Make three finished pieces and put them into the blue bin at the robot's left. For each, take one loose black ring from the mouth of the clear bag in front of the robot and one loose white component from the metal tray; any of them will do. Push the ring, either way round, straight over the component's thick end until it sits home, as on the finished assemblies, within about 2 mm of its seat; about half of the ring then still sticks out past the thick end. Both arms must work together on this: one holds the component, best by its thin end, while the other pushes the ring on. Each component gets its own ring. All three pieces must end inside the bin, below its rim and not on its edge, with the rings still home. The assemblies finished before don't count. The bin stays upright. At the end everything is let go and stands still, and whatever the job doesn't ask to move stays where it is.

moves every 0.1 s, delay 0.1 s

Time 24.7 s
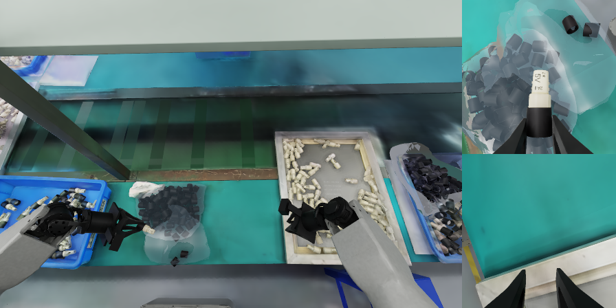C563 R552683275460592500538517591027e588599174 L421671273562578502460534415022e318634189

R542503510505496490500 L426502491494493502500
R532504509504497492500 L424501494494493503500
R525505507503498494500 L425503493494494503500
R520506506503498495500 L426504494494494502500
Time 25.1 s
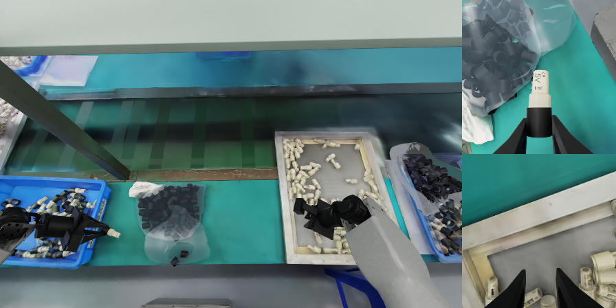C563 R565685278471596503535508593027e589598174 L394669271561579501467527410022e303623179

R518507505503498495500 L424505495494493502500
R513508504502498496500 L423506495494493503500
R509508504502499496500 L424505495494493503500
R506508504502499497500 L424505496494493502500e482473481
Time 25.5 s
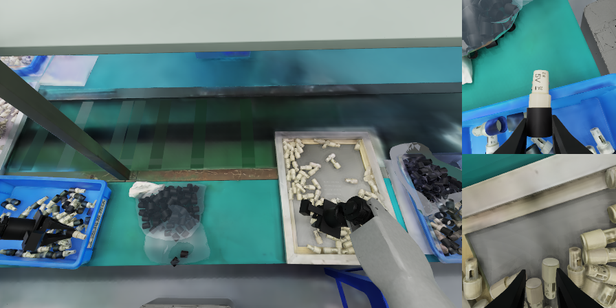C563 R571688279477597505533504594027e588598175 L370670269560580500473520406022e293612171

R504508503 L424504496494493502500e485475484
R503507502501499499500 L426506495493493502500
R502506502501499498500 L427507493493494502500
R501503502 L425505496494493502500
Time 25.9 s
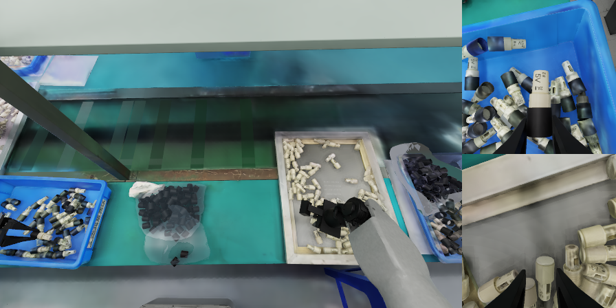C563 R573691280480598506532501595027e588599175 L338672268559581498482510402022e287602166

L425502498494493502500
L427508498494493502500
L431513499495493502500
L449524500497494501500
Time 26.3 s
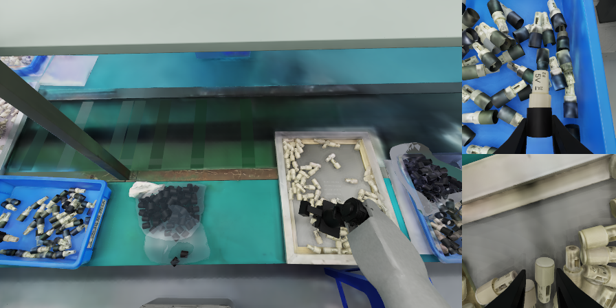C563 R573691280480598506532501595027e588600175 L313674266557582496489503401022e285598165

L468533501498496500500
L489535500
L500531501
L503521503
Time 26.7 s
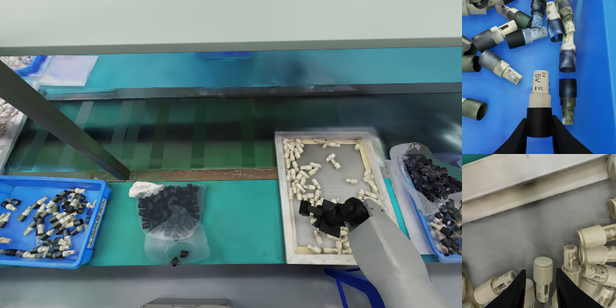C563 R573691280480598506532501595027e588600175 L300687265557582495493499400022e288604167

L501514504
L500510503
L500508502
L501505502
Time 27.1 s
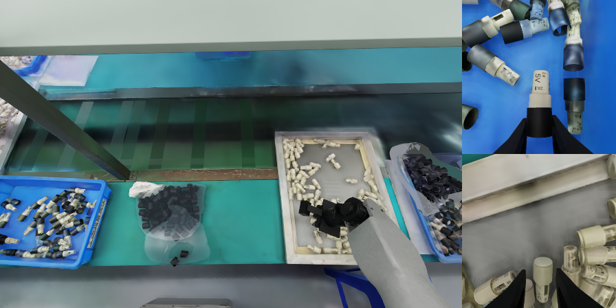C563 R573691280480598506532501595027e588600175 L300691266557582496494500400022e290608168

L503503502
L501501502
L501500502
L501501502
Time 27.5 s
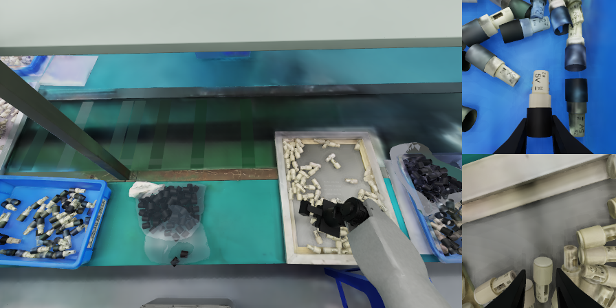C563 R573691280480598506532501595027e588600175 L300691266557582496494500400022e291608169

hold
hold
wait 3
R501502499 L500500500500500500518
R502504500 L500500500500500500518
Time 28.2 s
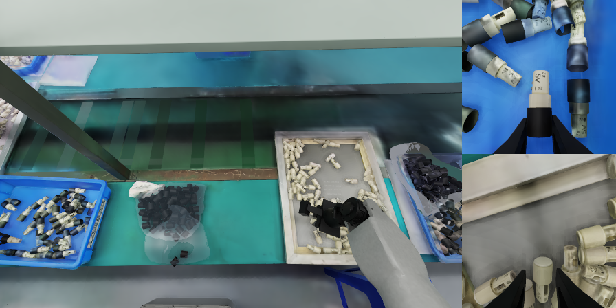C563 R573691280480598506532500595027e588600175 L301691266557582496494500400027e291609169

R502505500500501500500 L500500500500500500513
R501506499
R499505499
R500504499
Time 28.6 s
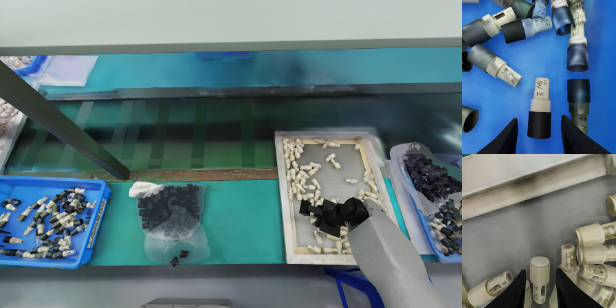C563 R574693281480598507533500595027e587600176 L301691266557582496494500400039e291609169

R500503499
R500502499
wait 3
R499502499 L500485500
R499503499 L499470500
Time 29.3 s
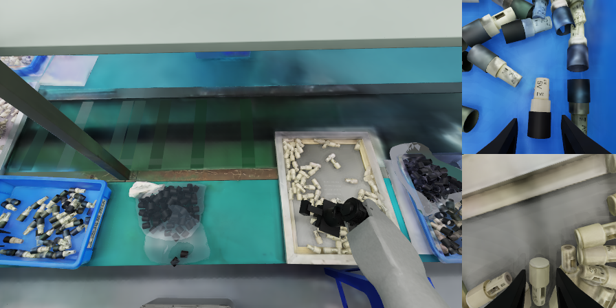C563 R574693281480598507533500594027e587601176 L301691266557582496494500400039e290607168

R499505498 L505450500500495500500
R499507498 L507441499500491501500
R499505499 L506458496500494501500
R500505499 L527480491499494501500
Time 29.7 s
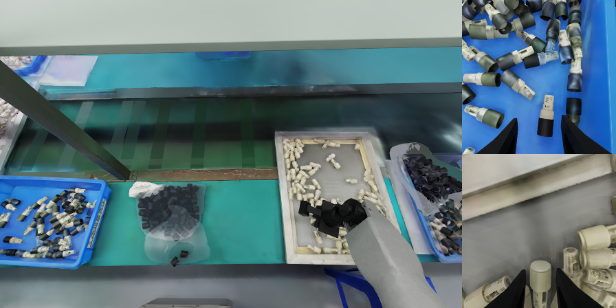C563 R574695280480598507533500594027e587602176 L305671268558581503502502400039e284596164

R500506500 L554493492499490500500
R501506500 L574499486498492498500
R500505499 L572500488498493499500
R499503499500500500495 L570500491499492499500
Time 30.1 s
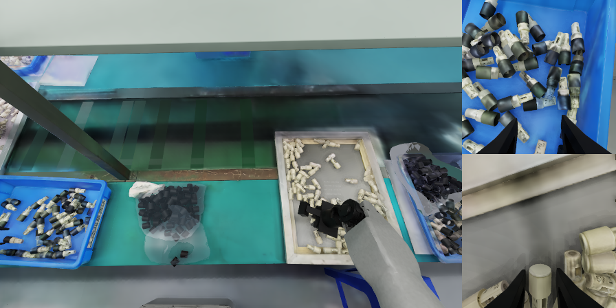C563 R574697281480598507533500594027e586602176 L325670267558581510515502401039e281588160

R500501499500500500495 L570500493500491499500
R501500499500500500490 L573500492499492498500e508527495
R500500499500500500490 L575501493499492498500e513540496
R500500500500500500490 L577502494500491497500
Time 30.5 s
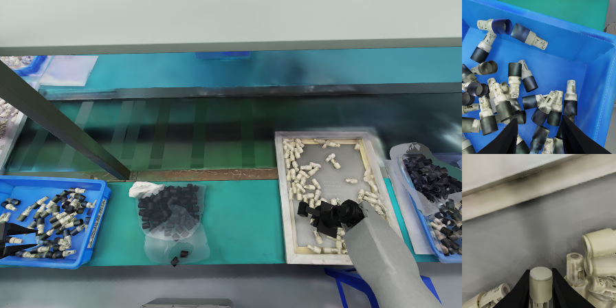C563 R573697280480598507533500594019e586603176 L354669266555581520531502405039e284596159

R500500500500500500491 L578502492500492497500
R500500500500500500495 L577500494501492497500
R501500499500500500495 L576499496501491497500
R494497502500500500495 L576502492501491497500
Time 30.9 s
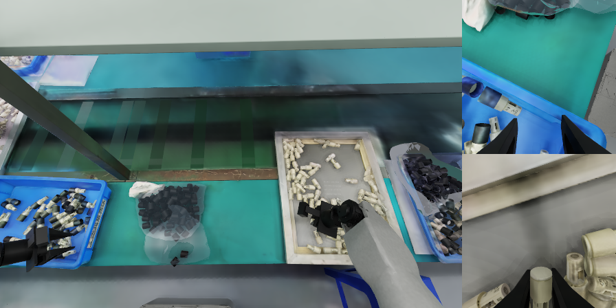C563 R573697280480598507533500594019e586603176 L381672263553580527544502410039e293614159

R487495504500500500505 L579505489501490497500e545562500
R485496506 L582508486501490497500e553564498
R482497507 L586510484500489497500e561566495
R484498507 L590512482500488497500e563561499
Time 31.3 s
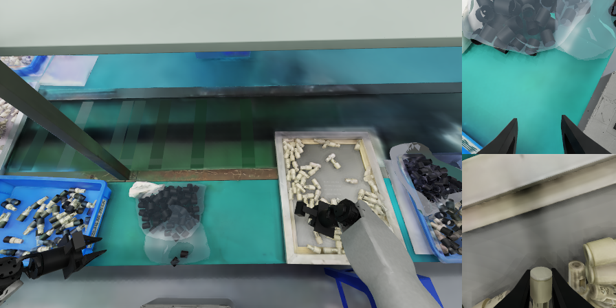C563 R571697281481598507533500594019e586603177 L401675260551579533553502415039e304630159

R485499507 L596514480500488496500e556549512
R489499506 L596513478500489496500e548537522
R490499505 L588510480500490497500e547532524
R492499504 L567507488501491498500e542527517
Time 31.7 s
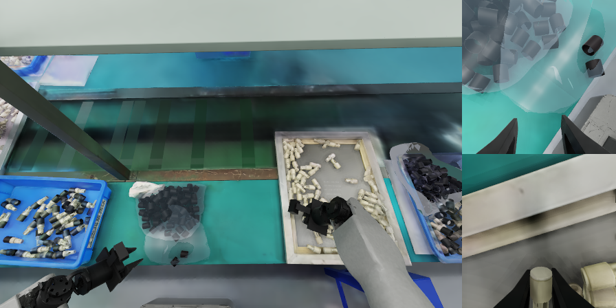C563 R565697283480598507533500594019e585605178 L432682252548578540565500424039e322646162

R494499504 L551508493501493499500e538523509
R496499503500500500514 L536510494500496498500
R497499502500500500512 L522511497500497498500
R498499501500500500508 L510513499501496500500e505502505
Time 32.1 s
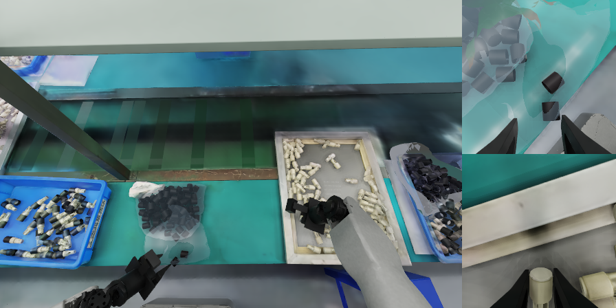C563 R564697283480598507533500594026e584605179 L447684250546577545570500428039e333653165

R499498501 L509515496e500499509
R499498502 L507510496
R500499502 L498505506501498500500
L499503504
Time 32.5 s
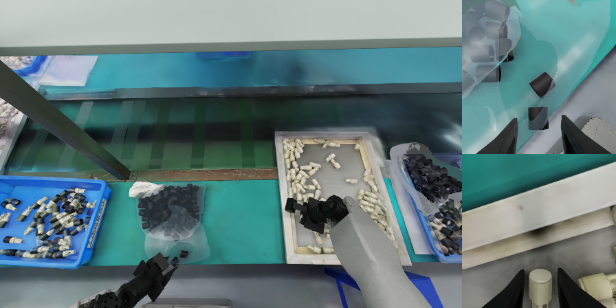C563 R564697284480598507533500594030e584605179 L451689249545577546572500430039e334653166

L500503500e495496507
Le495496508
hold
L495499504
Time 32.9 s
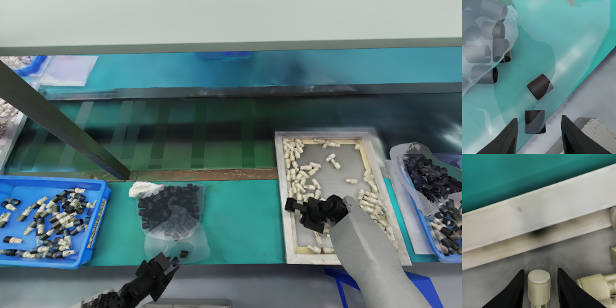C563 R564697284480598507533500594030e584605179 L452690249545576546572499431039e334653168

L496500501
L498501499
hold
hold
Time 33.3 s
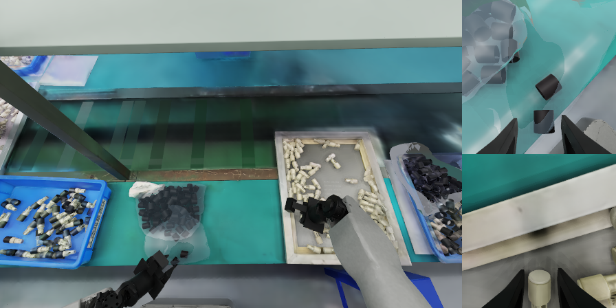C563 R564697284480598507533500594030e584605179 L450690250544576547572500431039e333652168

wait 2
R508500496 L500504499
R517500493 L500509498500499500500
R521499493 L499514497
R523500492 L499517498e494495511
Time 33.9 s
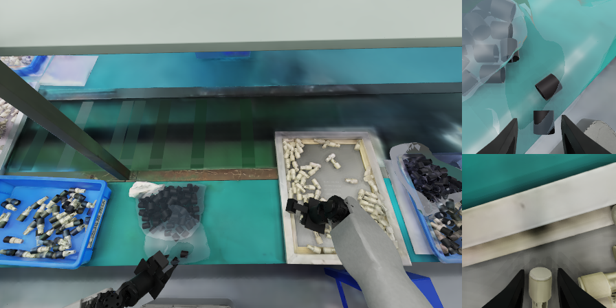C563 R565697283480598507532500595030e585605178 L450691250544576548573500432039e333652168

R517500494 L500515498e492493515
R511500496 L498510502
R506500498 L496501511
R503500499 L498503505
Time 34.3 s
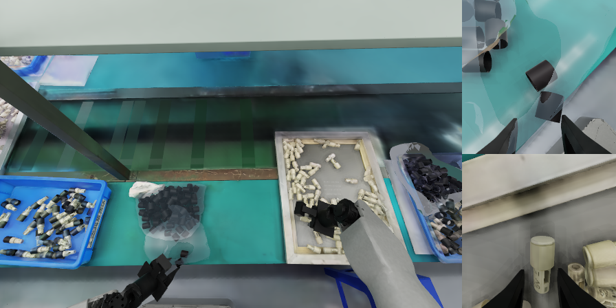C563 R571697281481598507532500595030e586603177 L451697248545576546573499431039e331651171

R501499500500500500495 L499503501500499501495e496496509
R501499500500500500495 L499502501500499501495e496496509
R501500500500500500490 L499499503500500500490
R501500500500500500490 L498498504501500500490
